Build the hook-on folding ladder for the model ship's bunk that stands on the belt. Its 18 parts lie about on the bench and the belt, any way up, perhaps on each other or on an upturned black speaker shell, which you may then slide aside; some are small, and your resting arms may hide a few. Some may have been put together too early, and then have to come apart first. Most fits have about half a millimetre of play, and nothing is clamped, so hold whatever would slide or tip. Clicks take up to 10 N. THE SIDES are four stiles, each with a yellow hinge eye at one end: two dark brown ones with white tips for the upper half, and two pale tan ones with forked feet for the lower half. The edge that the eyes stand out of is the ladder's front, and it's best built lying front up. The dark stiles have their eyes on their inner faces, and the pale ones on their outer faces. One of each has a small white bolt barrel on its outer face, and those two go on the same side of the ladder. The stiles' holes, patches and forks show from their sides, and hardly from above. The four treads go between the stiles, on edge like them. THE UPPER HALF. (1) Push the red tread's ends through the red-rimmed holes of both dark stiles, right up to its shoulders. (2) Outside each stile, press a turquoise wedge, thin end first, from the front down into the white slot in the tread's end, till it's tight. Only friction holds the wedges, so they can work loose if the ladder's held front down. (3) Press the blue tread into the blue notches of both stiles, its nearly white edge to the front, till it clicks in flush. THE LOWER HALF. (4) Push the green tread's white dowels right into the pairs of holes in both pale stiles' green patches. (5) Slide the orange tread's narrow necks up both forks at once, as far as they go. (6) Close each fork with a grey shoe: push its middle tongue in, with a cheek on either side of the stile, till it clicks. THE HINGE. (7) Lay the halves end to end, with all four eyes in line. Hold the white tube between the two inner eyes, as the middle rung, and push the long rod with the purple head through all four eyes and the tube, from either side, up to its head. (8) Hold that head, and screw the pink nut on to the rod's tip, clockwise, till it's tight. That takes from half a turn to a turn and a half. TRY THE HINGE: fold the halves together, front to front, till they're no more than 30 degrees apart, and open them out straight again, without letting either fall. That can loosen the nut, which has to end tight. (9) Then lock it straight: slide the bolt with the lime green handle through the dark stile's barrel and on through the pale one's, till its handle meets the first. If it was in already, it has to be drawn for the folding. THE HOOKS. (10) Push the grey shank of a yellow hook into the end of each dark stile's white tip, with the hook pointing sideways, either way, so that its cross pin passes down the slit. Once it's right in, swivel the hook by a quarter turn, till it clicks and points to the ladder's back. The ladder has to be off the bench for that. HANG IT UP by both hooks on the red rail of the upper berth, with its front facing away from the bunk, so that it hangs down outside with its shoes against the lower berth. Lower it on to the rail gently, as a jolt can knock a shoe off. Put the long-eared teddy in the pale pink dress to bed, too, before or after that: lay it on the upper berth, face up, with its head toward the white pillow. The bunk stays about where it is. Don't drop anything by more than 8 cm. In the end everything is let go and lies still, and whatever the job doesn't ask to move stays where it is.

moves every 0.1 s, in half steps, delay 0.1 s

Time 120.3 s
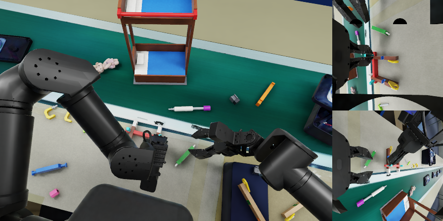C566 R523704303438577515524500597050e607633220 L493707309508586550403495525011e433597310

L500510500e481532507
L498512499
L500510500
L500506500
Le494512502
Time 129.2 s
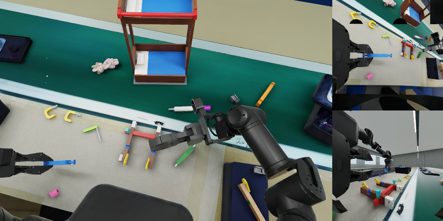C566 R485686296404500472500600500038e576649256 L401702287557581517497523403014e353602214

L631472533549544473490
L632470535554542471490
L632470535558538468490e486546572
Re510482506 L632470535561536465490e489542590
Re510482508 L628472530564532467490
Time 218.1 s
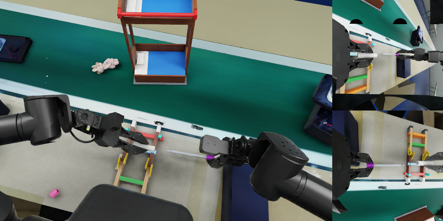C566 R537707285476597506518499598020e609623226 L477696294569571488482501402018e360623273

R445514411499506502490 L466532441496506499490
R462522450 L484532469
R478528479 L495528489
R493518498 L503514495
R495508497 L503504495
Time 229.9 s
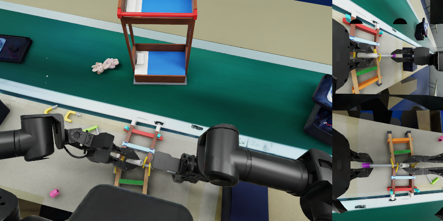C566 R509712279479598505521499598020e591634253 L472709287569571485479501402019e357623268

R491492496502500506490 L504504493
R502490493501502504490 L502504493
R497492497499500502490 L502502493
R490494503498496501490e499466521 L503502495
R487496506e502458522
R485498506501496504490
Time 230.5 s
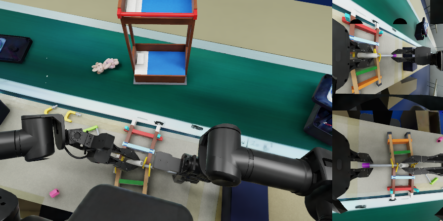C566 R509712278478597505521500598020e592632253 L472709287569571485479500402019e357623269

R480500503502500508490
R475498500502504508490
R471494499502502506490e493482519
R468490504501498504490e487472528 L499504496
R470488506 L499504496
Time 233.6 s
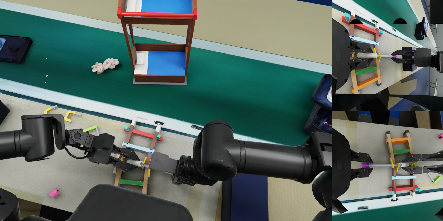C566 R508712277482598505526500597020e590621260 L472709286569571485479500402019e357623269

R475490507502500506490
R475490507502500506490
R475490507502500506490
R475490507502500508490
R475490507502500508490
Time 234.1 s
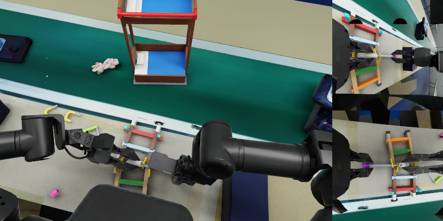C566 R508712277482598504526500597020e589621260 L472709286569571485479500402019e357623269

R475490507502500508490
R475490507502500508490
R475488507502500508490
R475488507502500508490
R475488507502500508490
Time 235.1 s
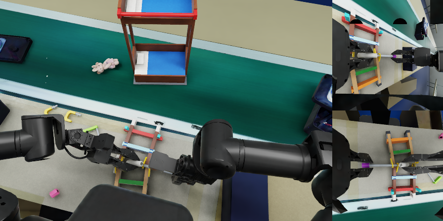C566 R508712277481598504525501597020e590620260 L472709286569571485478500402019e357623269

R517498495 L500492500
R519498495e514482490 L499482502
R517498495e511480493 L502468514
R520498497 L503460528502502499490
R512498499 L509472549504504499490
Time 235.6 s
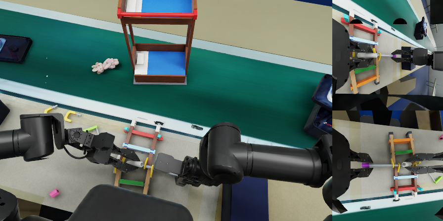C566 R512711276480598504525501597020e593618257 L473704286569570483477498403019e358623270

R504498501 L514486569504504499490
L516494568502504501490
L513494563502504501490
L508494545
Re496488507 L504494532
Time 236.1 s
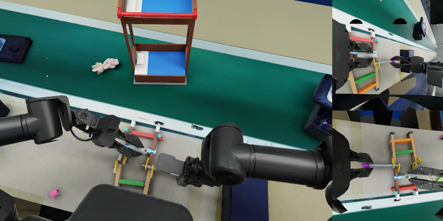C566 R512711276480598504525501597020e594617256 L476703299568571480473499404019e362626275

Re496490507 L502494516
L501494512
L500496508
L500496508
L500496508
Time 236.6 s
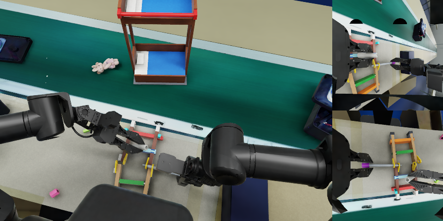C566 R513711276481598505525500597020e594616256 L477703300568571480473499404019e362626276

L500496508
L499496504
hold
hold
hold
R501502504500496500490 L500502500500490500490
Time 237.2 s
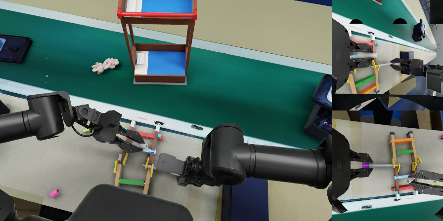C566 R513711276481598505525500597020e594616256 L477702301568571481473500404019e362626276

R504502507500492500490 L501506498500482500490
R507502511502492501490 L500508492500488500490
R509504510502492501490 L500508492
R512504507 L503512495
R511502503 L507514494
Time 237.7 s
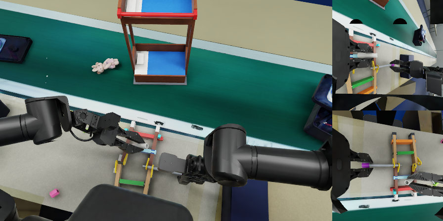C566 R513712277479598503519501598020e595615255 L477703301570571487482500402019e361626275

R511500501 L509514494
R511500501 L509514495
R509500502 L507518494
R505500503 L505522495
R503500503 L503524495
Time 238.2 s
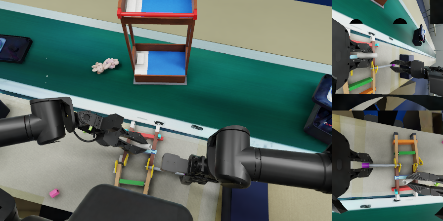C566 R515712277479598503519501598020e597615254 L480705301570570487481501402019e363628276

R503500503 L502524493
R503500503 L502524493
R503500503 L500526494
L500526494
L498524494
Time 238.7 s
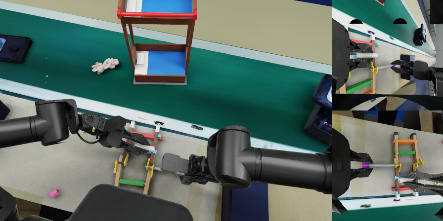C566 R516712277479598503519501598020e597615254 L482708301570570487481501402019e364629277

L497518495
L497514495
L497502495
L497492495
L492478486
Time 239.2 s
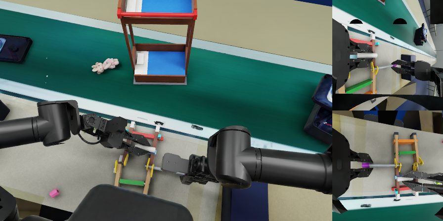C566 R516712277479598504519500598020e597615254 L481709300570570487482500402019e364630277

L491468482
L482478463
L474492449500502500490
L474502443
L478502448
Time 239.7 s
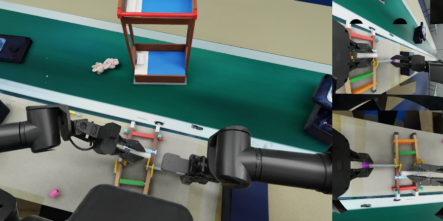C566 R516712277479598504519500598020e597615254 L476704291569571487481500402019e359624272

L486502462
L491502475
L496502486
L497502495
hold
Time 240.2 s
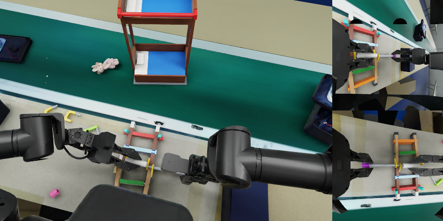C566 R516712277479598504519500598020e597615254 L474704286569571486481500402019e357622268

hold
L499502496
L499502496
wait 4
R504500501500498500490
R509500502
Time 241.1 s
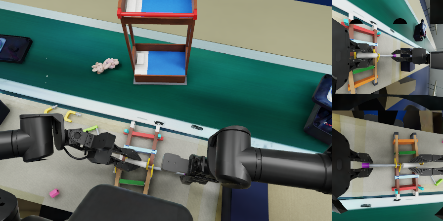C566 R516712278479598504518500598020e597614253 L474705286569571486481500402019e357622268

R510500499500498500490 L501500498499498498490
R510500499 L501502498499496496490
R506500500 L501504496
L500508500
L501508502
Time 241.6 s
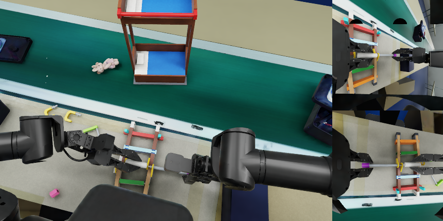C566 R518712278479598503517500598020e598614252 L474705285571570487482499402019e357622268

L501508502
L498504501
hold
L498506501501500502490
L499508502
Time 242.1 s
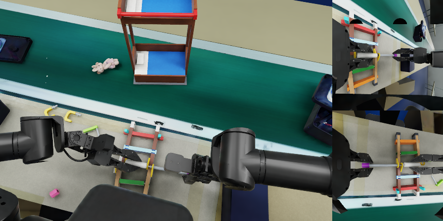C566 R518712278479598503517500598020e598614252 L474706285571569487482500402019e357623268

L499512502499500504490
L499514502500500506490
L501512502
L502510501503500503490
L502512501
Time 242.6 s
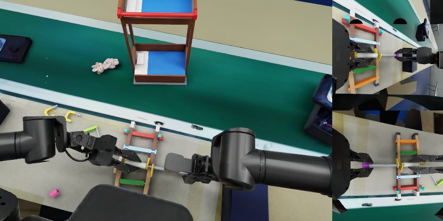C566 R518712278479598503517500598020e598614252 L474709286568572487482499402019e358624269

L502510499501500502490
L502508501
L501504502
hold
hold
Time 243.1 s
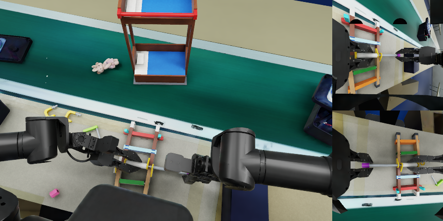C566 R518712278479598503517500598020e598614252 L474710285567573487482499402019e358625270

L500502500501498504490
L501502502502498506490
R496502499501498502490 L502498501502500506490
R494502500 L501498504502498506490
R492500500 L503498503
R490500501 L503498503
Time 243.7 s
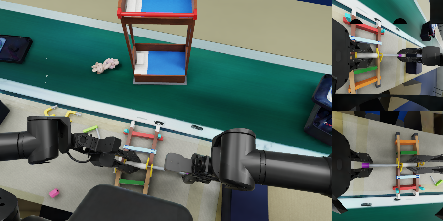C566 R517712278479598504517500599020e598614252 L473711285564576488484499401019e358625270

R487500499 L503498503
R487500499 L501498504
R487500499
R489500499498500501490
R493500498
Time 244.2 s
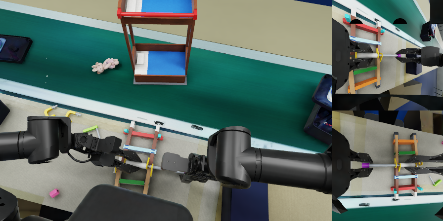C566 R515712279478598504517500599020e597614254 L474711286564576489484499401019e359625270

hold
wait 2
R494502500
R492500500 L501498502
R488500501
R486500502
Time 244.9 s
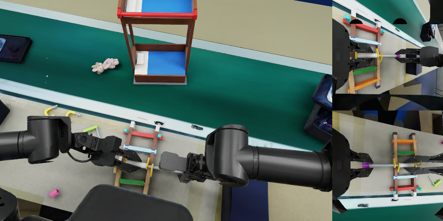C566 R513712279478598503517500599020e595615256 L474711286564576489484499401019e359625271

R485500500
R485500500
R488500501
R490500501
R494500500
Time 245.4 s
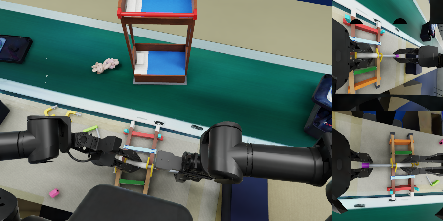C566 R510712279478598503517500599020e593616258 L474711286564576489484499401019e359625271

hold
hold
hold
R494500500
R488500501
R478500502
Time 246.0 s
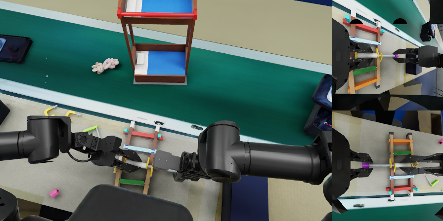C566 R508712280478598503517500599020e591616260 L474711286564576489484499401019e359625271

R470502504
R464502505
R464500505
R458498505
R450496505
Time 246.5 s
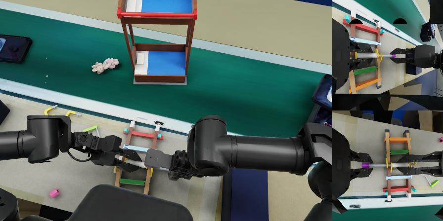C566 R503712281480598503517500599020e585618265 L474710286564576489484499401019e359625271

R455498504
R473500501
R480500501
R484500500
R489500499498498501514 L499502498500500500514
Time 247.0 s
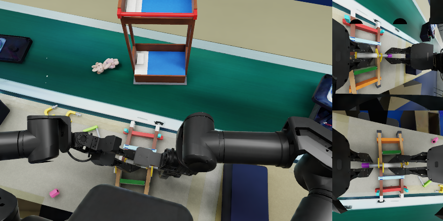C566 R495712282479598503517500599020e580619269 L474711286564576489484499401019e359625271

R495500497498498501512 L499500498500500500513
R498500499500500500510 L499500498500500500511
hold
R504500499502500506500 L488486501
R508500498501500512500 L476472502
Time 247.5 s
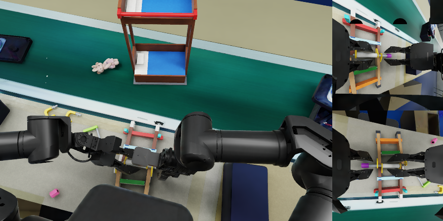C566 R494712282477597503516501599031e582619267 L473710285564576489484499401030e358623270

R520502497503500520500 L464456503505512505500
R526502495505500526500 L456448499510524508500
R527504491503502520500 L465462486518546514500
R519504493502502514500 L474478472522566521500
R509502495500500508469 L484482463517576518500
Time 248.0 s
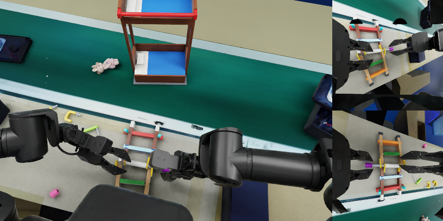C566 R498712281459591506515501599031e595620255 L463702281548585478452505413030e357619268

R508502498501502502469 L484484465514578515500
R502500499500502500479 L481488468509578510500
R500500500500500500481 L481488466502580508500
R501500502500500500481 L479490466498580507500e550552549
R501502502500500500481 L481490466495580503500e558556549
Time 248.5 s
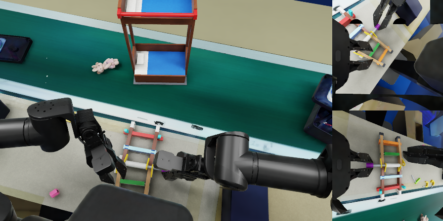C566 R499712281459591506516501599020e597620252 L457699270514590458404501471030e366628280

R501500502 L486504473490562501500
L489518480490548501500
L493516489494524502500
L499506498
hold
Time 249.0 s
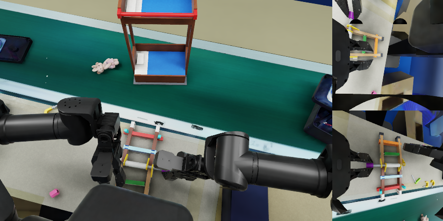C566 R499712281459591506516501599020e597620252 L454700265497587450400500506030e376637287

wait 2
R500500500500500500514 L500508500
R500500500500500500508 L500514500
R500500500500500500506 L501532496
L502546493
R504500499 L502552491
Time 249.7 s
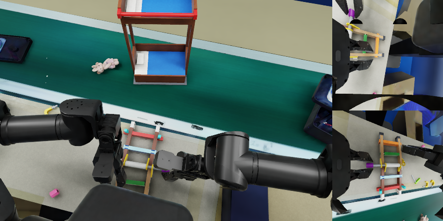C566 R499712281459591506516501599027e597620252 L455706265497587451400500506030e377638287

R508500498 L502552491e511510503
R506500498500500500473 L502538493e508504506
R501500498500500500473 L499524498
R499500498500500500481 L501510502502500499469
R500500500500500500481 L500502500502500499469
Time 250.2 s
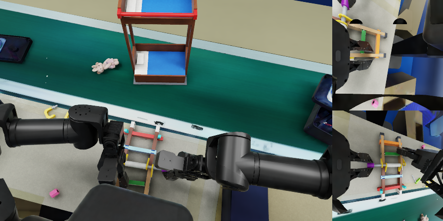C566 R499712281459591506516501599020e598620251 L455715264497587451400500506022e378640288

R500500500500500500481 L501500498500500500478
L500500500500500500487
L500500500500500500487
L500500500500500500487
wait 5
L501500502500504500490
L499500504500508500490
L500500506500510500490
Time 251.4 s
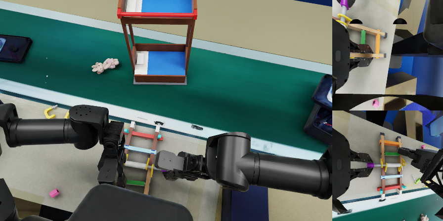C566 R499712281459591506516501599020e598620251 L455715264496587451400500508014e379641288

L500500506500510500490
L500500508500510500490
L500500506500510500490e515488517
L500500506500508500490e513486517
L500500506
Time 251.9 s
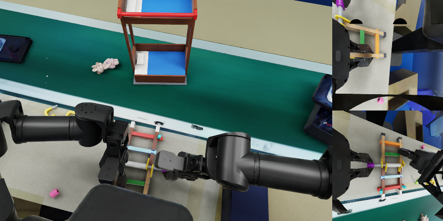C566 R499712281459591506516501599020e597620251 L455715265492587451401500517014e382640291

hold
hold
hold
R498500499499504498490
R495500497499506498490 L501500504
R489500497
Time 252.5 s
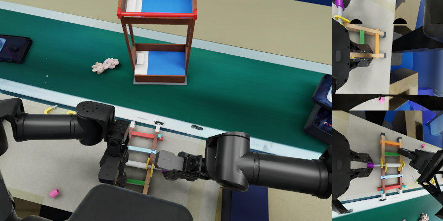C566 R499712281459591507518501598020e597620252 L455715265491587451401500517014e383639292

R487502499
R485502500
R485500500 Le502486508
R485500500 Le503484510
R487500499
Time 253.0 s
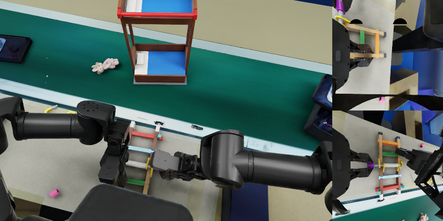C566 R496712281459591507518501598020e595621255 L455715266491587451402500517014e383639292

R492502500
R498502499
hold
hold
hold
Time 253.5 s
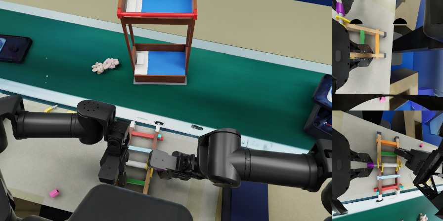C566 R495712282459591507518501598020e594621256 L455715266491587451402500517014e383638293

hold
hold
R496500499
R490500501
R486500502
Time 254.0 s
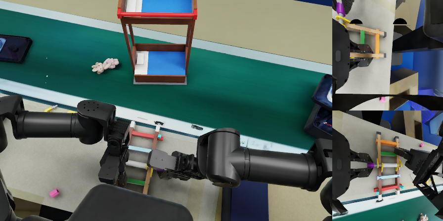C566 R494712282460591507518501598020e593622256 L455715266491587451402500517014e383638293

R482500503
R482500503
R486500502
R490500501
R492498500 Le502488508
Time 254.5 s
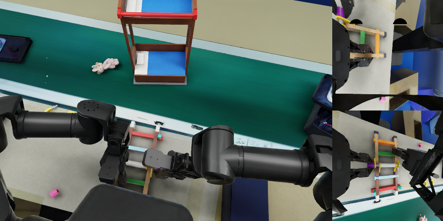C566 R491712282460591507518501598020e591622259 L455715266491587451401500517014e383638293

R496498499 Le502488508
hold
R498500501
hold
hold
hold
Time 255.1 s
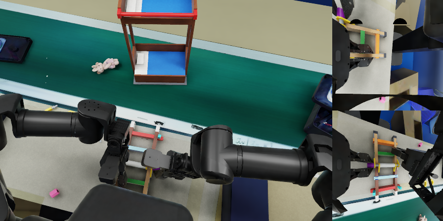C566 R491712282460591507518501598020e590623259 L455715266491587451402500517014e384637294

hold
hold
hold
L500500500500500500514
L500500500500500500513
L500500500500500500511
